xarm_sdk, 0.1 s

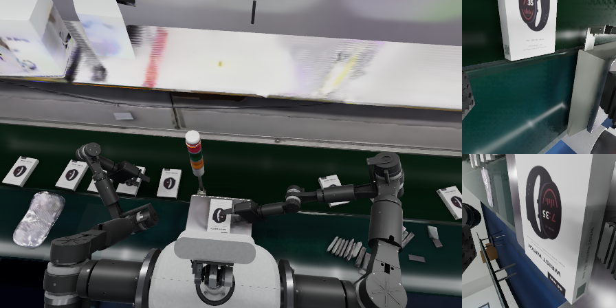R 331 -20 159, 0 84 -54, -1 -54 -84, 80. L 470 412 144, 1 -65 -76, 0 -76 65, 80. Camera -94 -28 1303, 55 2 -84, 7 -100 2
right.set_servo_cartesian([330.6, -19.7, 158.9, -123.0, 0.5, -0.5])
right.set_gripper_position(846)
left.set_servo_cartesian([469.7, 411.9, 144.4, 139.8, -0.3, 0.2])
left.set_gripper_position(850)

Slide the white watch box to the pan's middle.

right.set_servo_cartesian([330.6, -19.4, 159.1, -123.0, 0.5, -0.5])
right.set_gripper_position(849)
left.set_servo_cartesian([467.7, 406.9, 142.3, 138.8, -0.3, -0.3])
